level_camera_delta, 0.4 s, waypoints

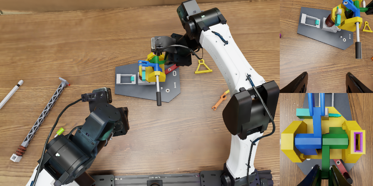R 69 736 370, -44 90 -1, -2 1 100, 15. L -89 661 169, 24 75 62, 93 -35 7, 47. Camera 900, -3 94 33, 100 4 0

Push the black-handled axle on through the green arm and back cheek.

R500500500500500500485 L585551515512500486501
